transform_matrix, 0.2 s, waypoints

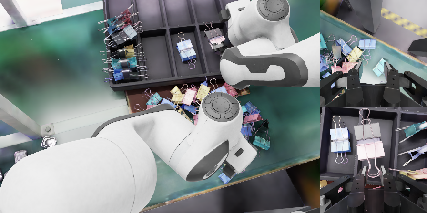R 595 -259 146, 30 -1 -95, -3 -100 0, 23. L 266 -111 130, -15 -12 -98, -46 89 -4, 40. Camera 158 89 936, 36 -10 -93, -27 -96 0
right matrix: 0.954 -0.026 0.299 0.595 -0.024 -1.000 -0.011 -0.259 0.299 0.004 -0.954 0.146; gripper: 0.023
left matrix: -0.877 -0.456 -0.152 0.266 -0.442 0.889 -0.120 -0.111 0.190 -0.038 -0.981 0.130; gripper: 0.040

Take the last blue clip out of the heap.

right matrix: 0.958 -0.043 0.284 0.601 -0.036 -0.999 -0.029 -0.269 0.285 0.018 -0.958 0.133; gripper: 0.000
left matrix: -0.867 -0.457 -0.199 0.261 -0.442 0.889 -0.118 -0.133 0.231 -0.015 -0.973 0.105
